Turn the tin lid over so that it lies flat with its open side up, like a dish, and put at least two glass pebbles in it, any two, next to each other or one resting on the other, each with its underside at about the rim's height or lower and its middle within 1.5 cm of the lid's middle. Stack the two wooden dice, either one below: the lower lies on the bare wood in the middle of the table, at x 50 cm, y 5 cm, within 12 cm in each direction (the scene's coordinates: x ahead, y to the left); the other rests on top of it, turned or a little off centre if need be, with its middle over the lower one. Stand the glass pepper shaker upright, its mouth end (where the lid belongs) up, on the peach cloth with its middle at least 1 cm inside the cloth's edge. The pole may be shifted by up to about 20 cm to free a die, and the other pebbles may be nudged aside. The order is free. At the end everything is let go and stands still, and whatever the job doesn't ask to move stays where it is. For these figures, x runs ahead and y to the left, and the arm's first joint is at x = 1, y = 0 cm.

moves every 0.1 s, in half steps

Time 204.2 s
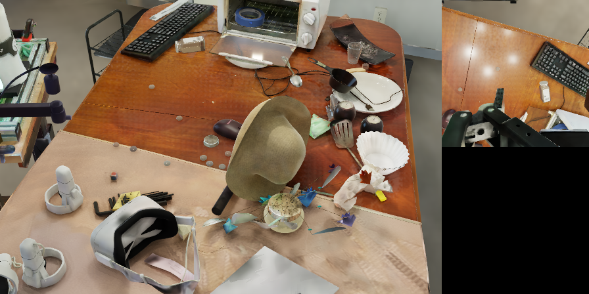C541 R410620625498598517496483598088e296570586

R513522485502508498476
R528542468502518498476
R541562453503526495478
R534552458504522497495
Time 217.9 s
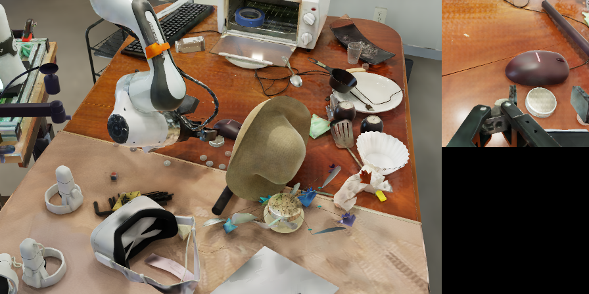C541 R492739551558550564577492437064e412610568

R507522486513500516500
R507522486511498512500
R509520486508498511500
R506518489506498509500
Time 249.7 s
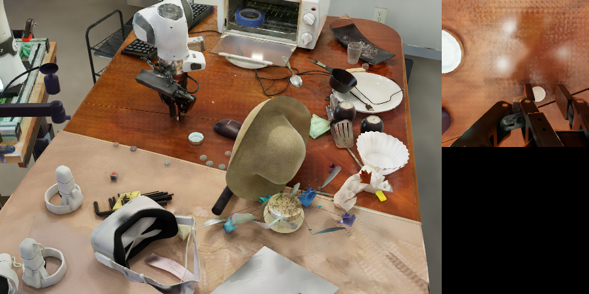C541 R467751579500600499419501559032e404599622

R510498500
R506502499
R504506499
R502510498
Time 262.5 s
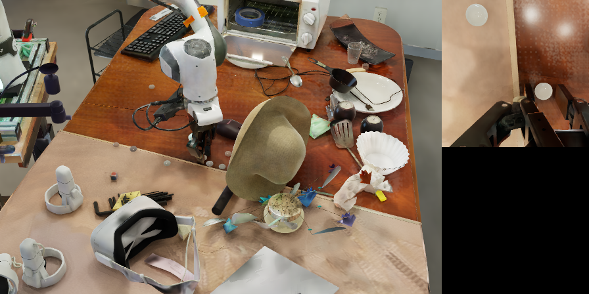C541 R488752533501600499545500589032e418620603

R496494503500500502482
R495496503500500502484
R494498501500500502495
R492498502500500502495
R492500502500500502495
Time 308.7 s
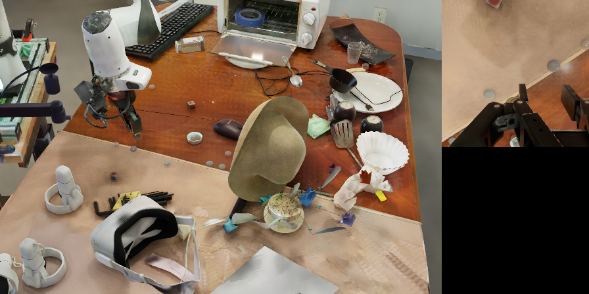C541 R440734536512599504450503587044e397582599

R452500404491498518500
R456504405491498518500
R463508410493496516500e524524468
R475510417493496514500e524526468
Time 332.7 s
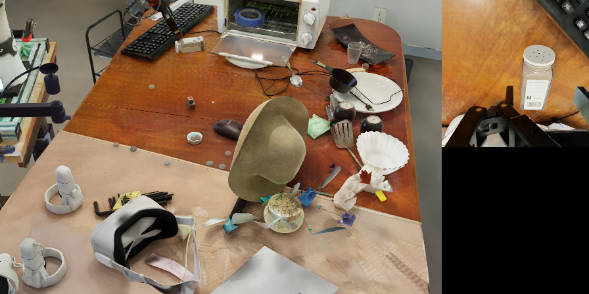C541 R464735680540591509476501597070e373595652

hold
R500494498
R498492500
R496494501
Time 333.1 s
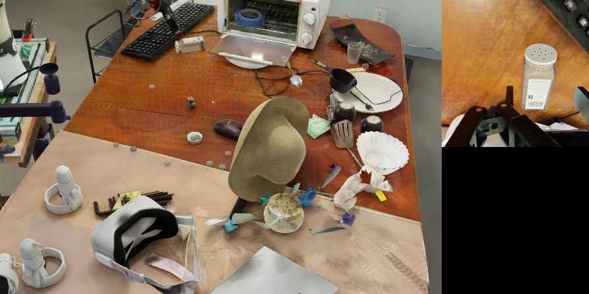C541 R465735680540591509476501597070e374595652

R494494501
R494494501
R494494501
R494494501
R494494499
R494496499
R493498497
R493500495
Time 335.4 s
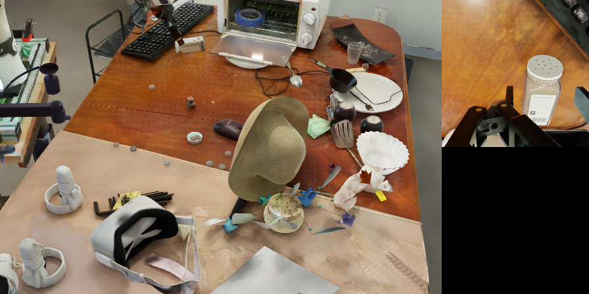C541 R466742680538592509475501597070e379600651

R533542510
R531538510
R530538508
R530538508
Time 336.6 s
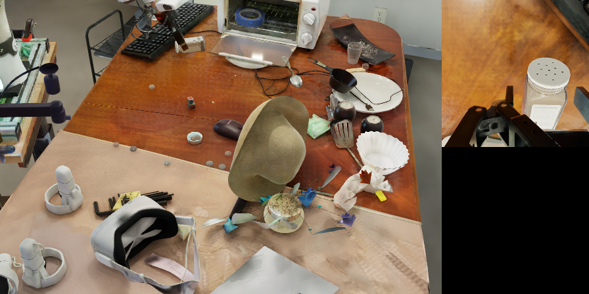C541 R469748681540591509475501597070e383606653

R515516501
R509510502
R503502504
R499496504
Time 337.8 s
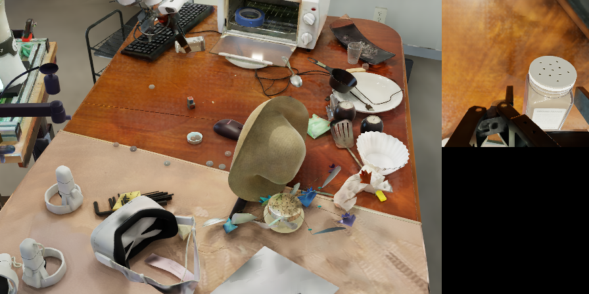C541 R471750682541591509476502597070e384609653

R493496497
R493498495
R493500493
R494500493
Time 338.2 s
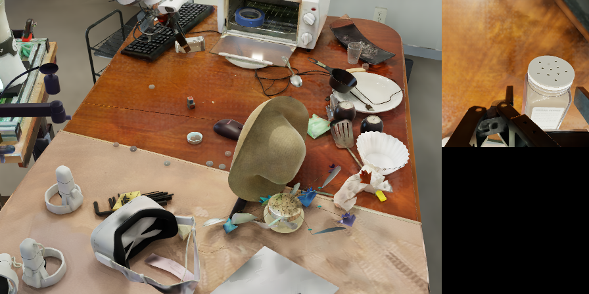C541 R471750682541591509476502597070e384608653

R497500495
hold
hold
hold
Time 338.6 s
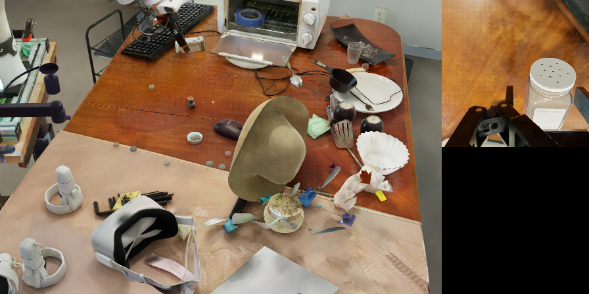C541 R470750681541591508476502597070e384608653

hold
hold
R502500502500500500460
R502500502500500500460
R500500502500500500460
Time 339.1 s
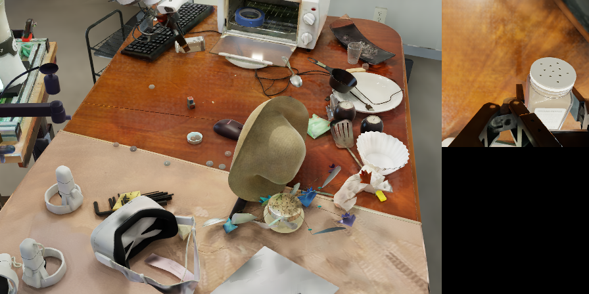C541 R470750681541591508476502597046e384608653

R500500502500500500460
R500502502500500500460
R502502502500500500460
R502502500500500500460
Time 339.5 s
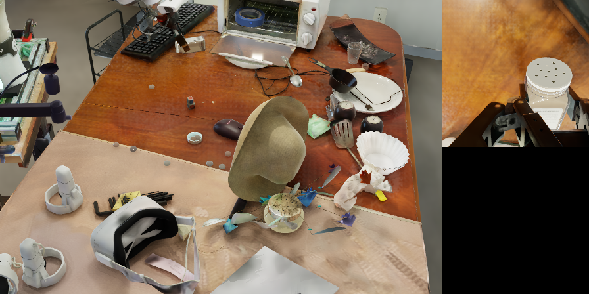C541 R470750681540591508476502597043e383608653

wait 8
R498482500
R496464501
R490428500498500502490
R480396500497500507490
R465366489492500512490
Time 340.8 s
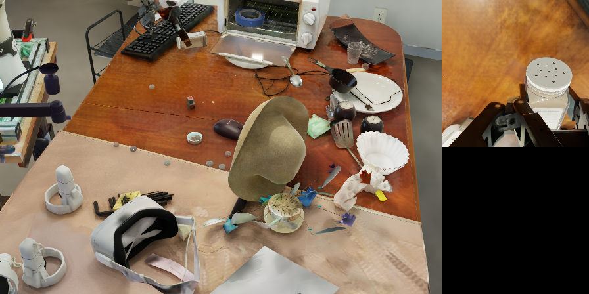C541 R472742681539592507475503597043e376604655

R454350475489498517490
R444366434484498520490
R438388398482496524490
R445430381482496524490
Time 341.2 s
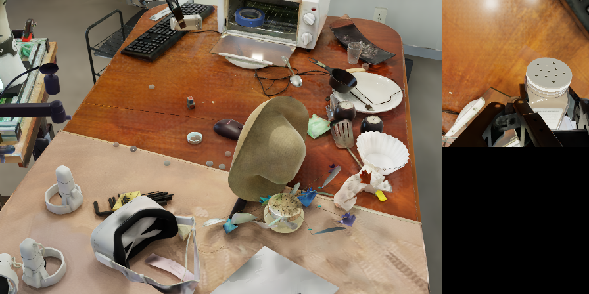C541 R467723674531595501472509596043e361591654

R453460381482496524490
R459478392484496522490
R466486403484494520490e506458458
R469486408486492519490e508464462
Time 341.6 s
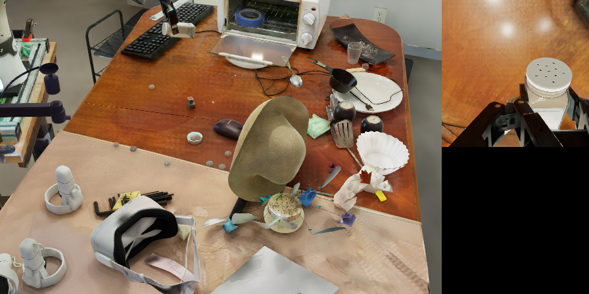C541 R462721656519598492469514594043e360584649

R472486412486492519490
R474484412488492521490
R478482411488490523490
R479482410488490523490
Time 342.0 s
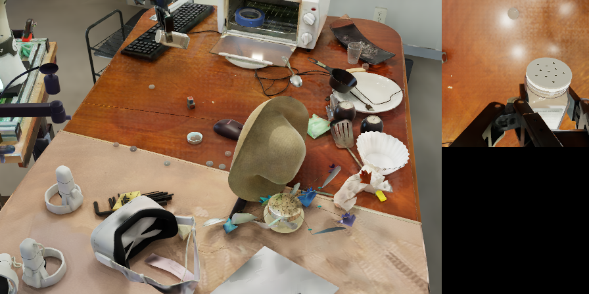C541 R457720641508598483465518592043e362582647

R481482410487490525490
R483482409487488525490
R484484411486488523490e528482466
R486484411486488523490e530484467
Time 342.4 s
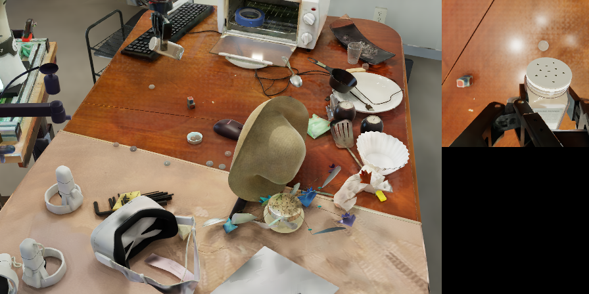C541 R454720626495597475459521589043e365582645

R486484411487490525490
R488482411489490525490
R492482412489490525490
R496480411487488525490
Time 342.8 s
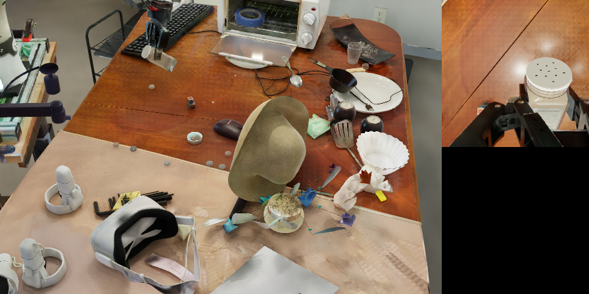C541 R449719611483593468454521586043e369582642

R498482411487488525490
R501484408485488526490
R505486403483488526490
R506488399481488526490
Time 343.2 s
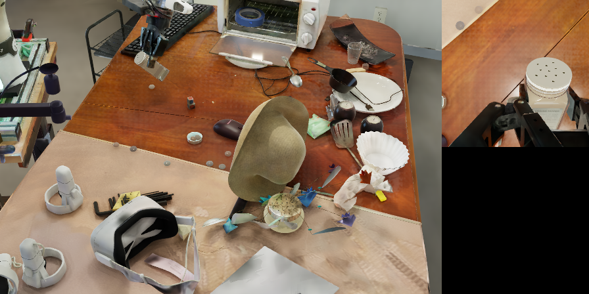C541 R445718598471588464448517584043e374582640

R507490396479488527490e551536500
R509492394479488527490e553538501
R507494396479488527490
R508494398481488526490
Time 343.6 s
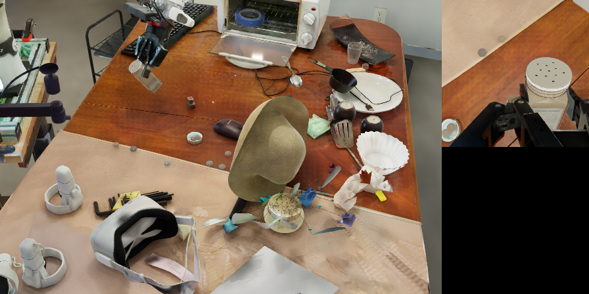C541 R442717583460581456443516581043e380586639

R506494399481488526490
R506494399481488528490
R505496397481490528490
R505496397481490528490
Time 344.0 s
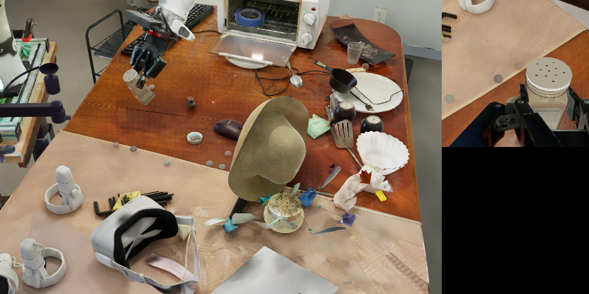C541 R439716569451572451439512578043e386591638

R507496394481490528490e558550486
R505496395483490526490e558548482
R505496395485490526490
R503494395487490525490
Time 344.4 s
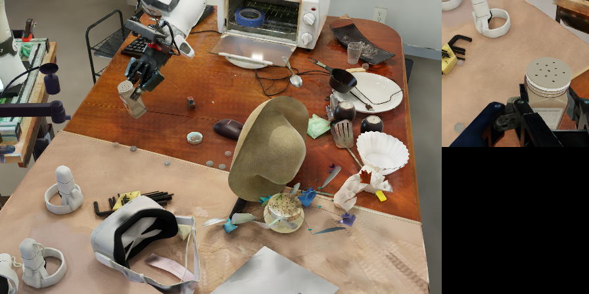C541 R436715554444562445436509576043e393596636

R503494395487492525490
R503496395485492526490
R503498395485492526490
R503514397486490523490e555562470
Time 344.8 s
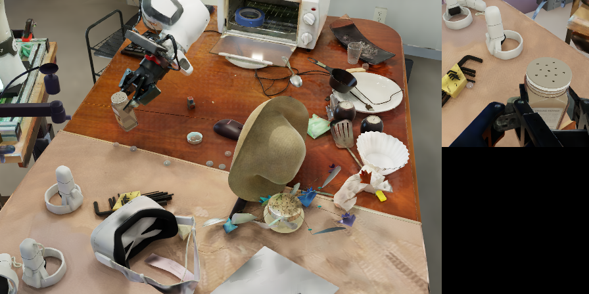C541 R433715540438553442435505575043e400602632

R504528401486490523490e558570466
R505540405488492521490
R513556422491492518490
R518564437493490514490
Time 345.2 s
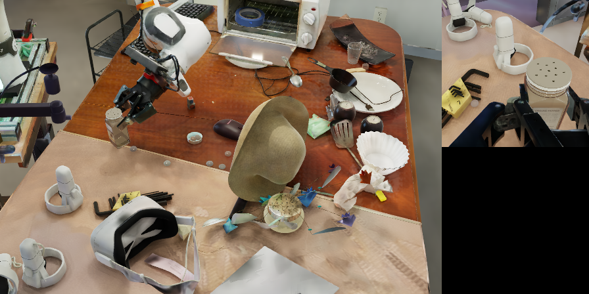C541 R430719529434546441435502576043e406609628

R523564452492490512490
R523556465494490509490
R523548475493490506490
R523542481495492503490
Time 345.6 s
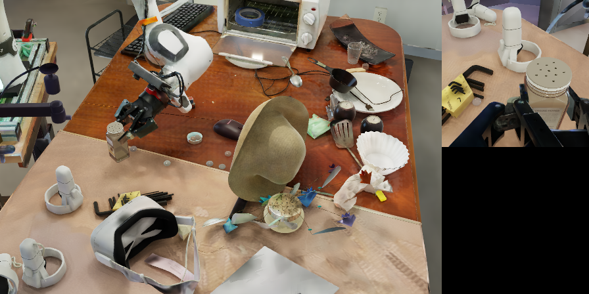C541 R430727524432542439433500574043e411618626

R521538485496492501490
R520536488498494498490
R518532490
R516532490
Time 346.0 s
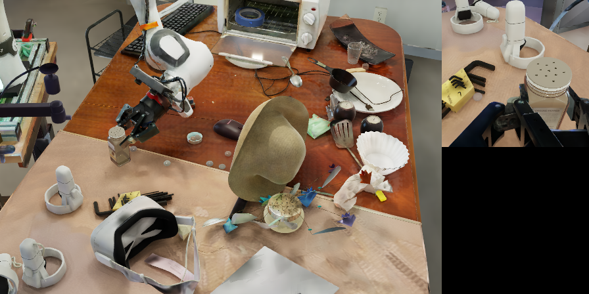C541 R431730524433541438432500573043e412621625

R516532490
R516536490
R516532490
R514528491
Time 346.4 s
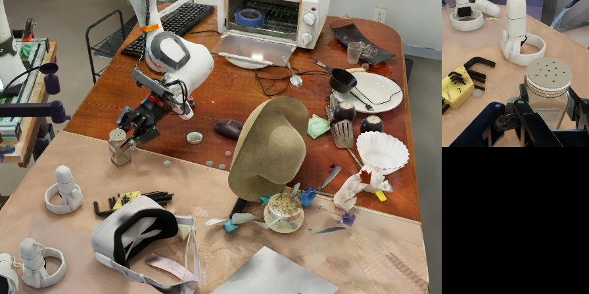C541 R431732524433541438432499573043e412622625

R514524491
R514520491
R515520493
R513518493
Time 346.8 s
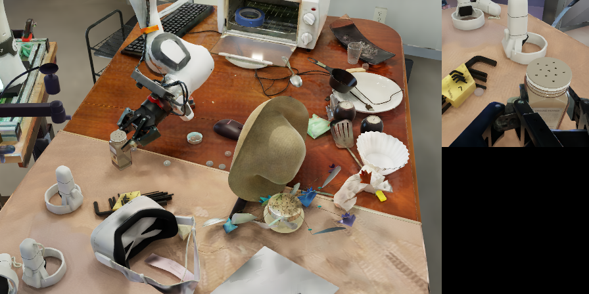C541 R432733523434541437432500573043e412623625

R511516494
R507512494
R503506495
hold
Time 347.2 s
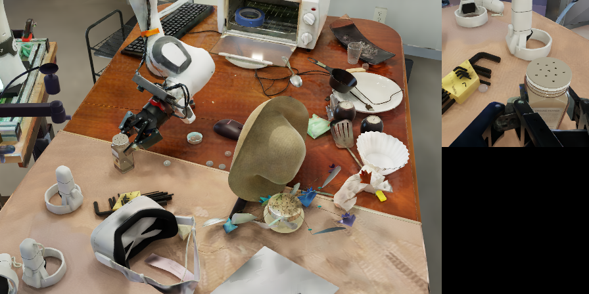C541 R433735522434541437431502572043e413625624

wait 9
R500502502
R500504502
R500504502
R500504502
R500504502500500500537
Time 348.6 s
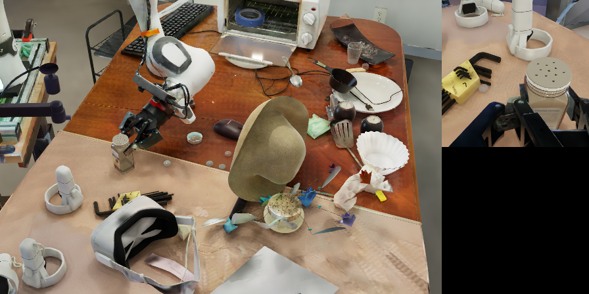C541 R433735522434541436431502572043e413625624

R500504502500500500537
R500504502500500500537
R500504502500500500528
R498504502500500500515
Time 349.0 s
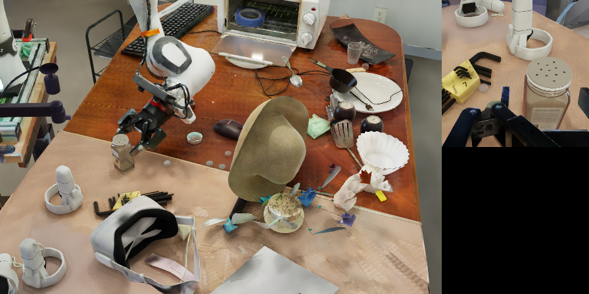C541 R433735522434541437431502572078e413625624

R498504502
hold
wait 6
R512492510
R525484521
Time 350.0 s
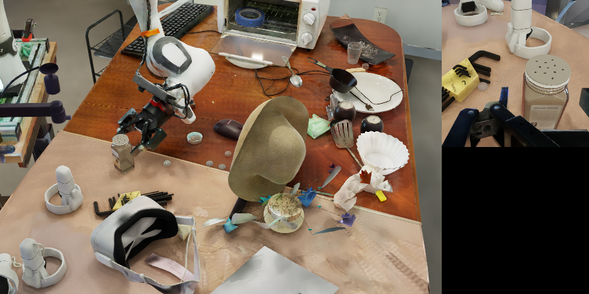C541 R433736523435541436431502572079e413625624

R543470540
R552454555
R548452555
R549422557
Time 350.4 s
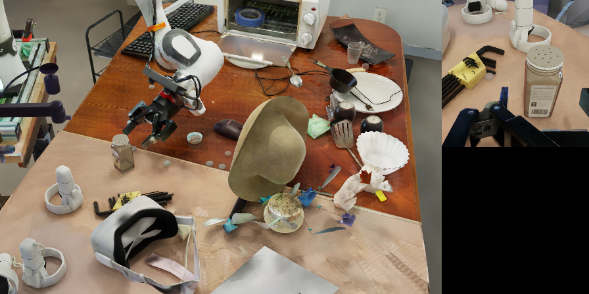C541 R441732529435541435430502571079e412624626

R546394556
R539364549
R531344543e467394499
R516378527505502503500e474410493
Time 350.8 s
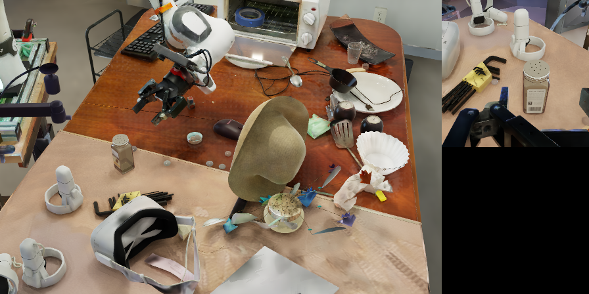C541 R447719535435540436431504572079e410619628

R503418514505500505500
R492454502505500505500
R486474493502498508500
R484482491500496508500
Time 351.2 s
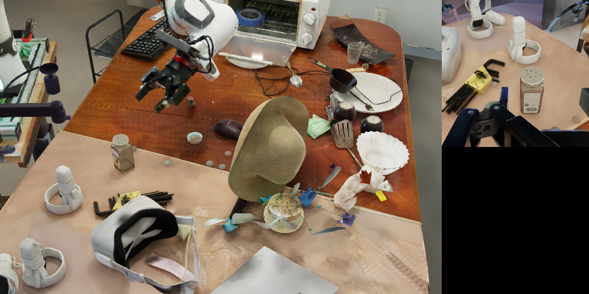C541 R449711538435543437432504573079e408612627

R486482491500496508500
R489484496501496506500
R494488501
R497490507
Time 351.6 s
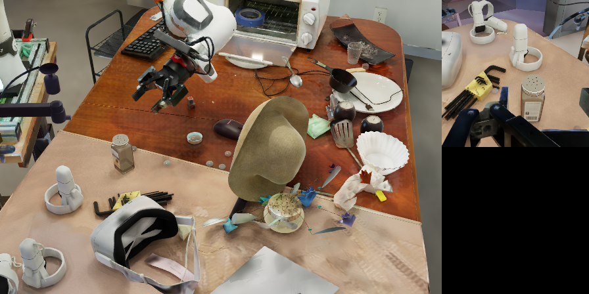C541 R448710536434540436431502572079e408612627

R498494509
R499496506
R499498504
hold
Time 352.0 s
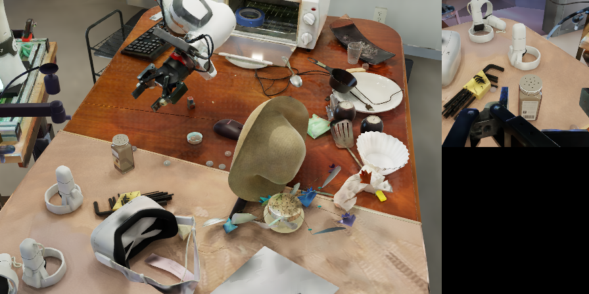C541 R447709537434541437431501572079e407610626

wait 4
R502502498
R502502498
R502502498
R502502498
R502502498
R502502498
R502502498
R502502498
R502502498
hold
R504500497
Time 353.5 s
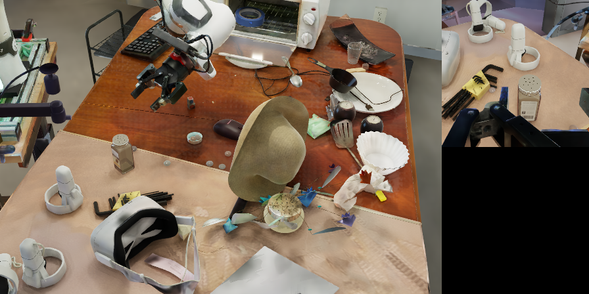C541 R447709537434541437431501572079e407610627

R504500497
R504500497
R504498497
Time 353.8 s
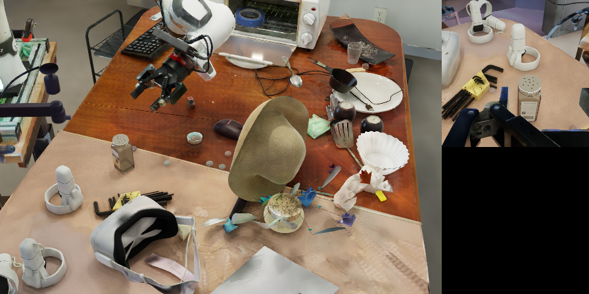C541 R447709537434541437431501572079e407610627

done
